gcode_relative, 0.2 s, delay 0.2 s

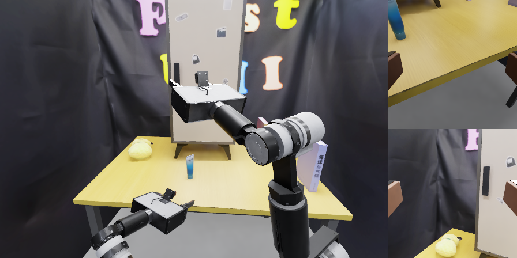R 632 20 537, 87 42 25, 44 -90 0, 74. L 654 41 136, 79 -53 -31, -56 -83 0, 74. Base. Camera 118 1 584, 94 0 -33, 0 -100 0

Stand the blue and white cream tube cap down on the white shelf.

T1 G91 G1 X0.9 Y-0.1 Z12.0
T2 G91 G1 X1.6 Y-0.3 Z7.9
